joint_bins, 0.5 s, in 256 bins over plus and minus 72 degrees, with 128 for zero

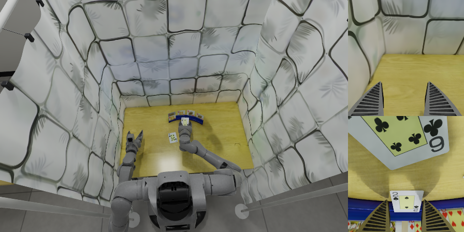R joints -57 -32 -50 -109 -115 20 66, 583 -115 23, 78 -10 -61, 13 99 0, 69. L joints 104 16 -6 -140 -24 45 12, 494 273 101, 86 0 -50, 1 -100 1, 89. Camera -147 -12 1447, 49 -1 -87, -6 -100 -3

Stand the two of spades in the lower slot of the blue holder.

130 133 137 131 138 143 129 149 128 128 128 128 128 128 128 191
